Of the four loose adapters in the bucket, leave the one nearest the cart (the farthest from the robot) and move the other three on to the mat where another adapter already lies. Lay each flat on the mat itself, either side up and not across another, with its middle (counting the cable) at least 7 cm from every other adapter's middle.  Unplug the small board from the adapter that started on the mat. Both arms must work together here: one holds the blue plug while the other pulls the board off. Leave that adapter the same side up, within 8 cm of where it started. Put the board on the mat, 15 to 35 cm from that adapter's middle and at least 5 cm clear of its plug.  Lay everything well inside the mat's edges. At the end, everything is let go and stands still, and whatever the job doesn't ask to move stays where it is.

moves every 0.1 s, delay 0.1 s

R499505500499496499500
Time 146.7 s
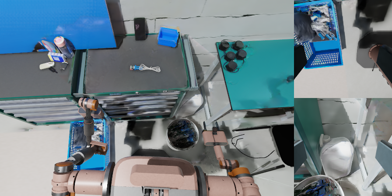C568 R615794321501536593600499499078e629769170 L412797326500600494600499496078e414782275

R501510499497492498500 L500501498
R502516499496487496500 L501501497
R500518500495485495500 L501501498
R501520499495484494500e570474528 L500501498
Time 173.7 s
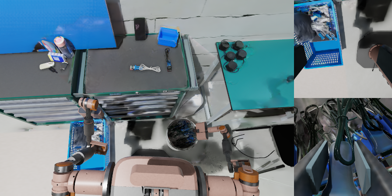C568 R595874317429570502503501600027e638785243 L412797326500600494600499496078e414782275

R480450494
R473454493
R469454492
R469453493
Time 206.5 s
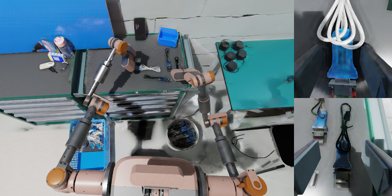C568 R554730391495573568600500508046e594743308 L487745403538592509492513401040e428706326

L501502500e494498501
L501503500e493498501
L500503501
L500502501
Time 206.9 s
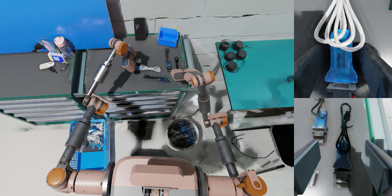C568 R554730391495573568600500508046e594743308 L488747403538592509492513401040e427706326

L500502500
hold
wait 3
L500500498499498501494
L501500497499496502494
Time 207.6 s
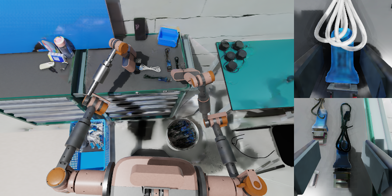C568 R554730391495573568600500508046e594743308 L487747403538592509494512401037e427706326

L501501497499497502500
L500501497499497502500
L500501497499497502500
L500500498500498501500
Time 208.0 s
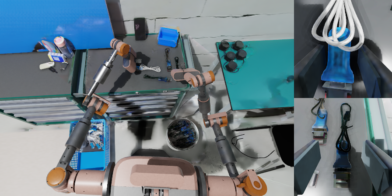C568 R554730391495573568600500508046e594743308 L487747402535593510499511401035e427707326

L500500498500498501500
L500500498499498501500
L500501498499498502500e497496501
L500501498499497502500e496496501
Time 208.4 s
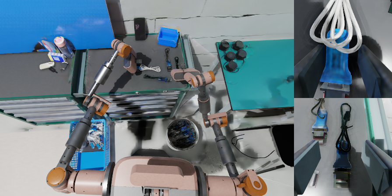C568 R554730391495573568600500508046e594743308 L488747400533594510502510400035e428707326

L499500498499497502500
L499500497500498502500
L500500497500498502500
L501499498499497501500
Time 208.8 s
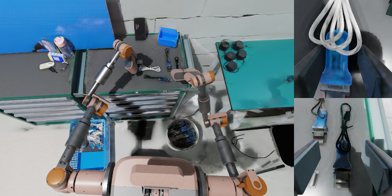C568 R554730391495573568600500508046e594743308 L488747400530595511505510401035e427707326

L500501498
hold
hold
hold
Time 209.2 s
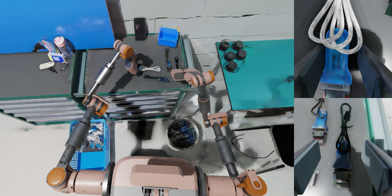C568 R554730391495573568600500508046e594743308 L488747399529595510507509401035e427707326

hold
L500501500500500501466
L500501500500500501466
L500501500500500500476
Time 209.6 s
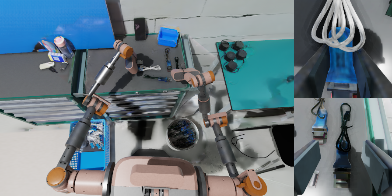C568 R554730391495573568600500508046e594743308 L488747399529595511508509401025e427707326

L500501500500500500476
L500500500500500500477
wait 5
L498495500
L496489499
L496486498
L496485499
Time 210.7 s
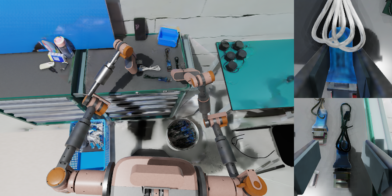C568 R554730391495573568600500508046e594743308 L486745398528595510507508401025e427706327

L497487499
L500487500501494499490
L503486500501489497490
L503488500501491497490
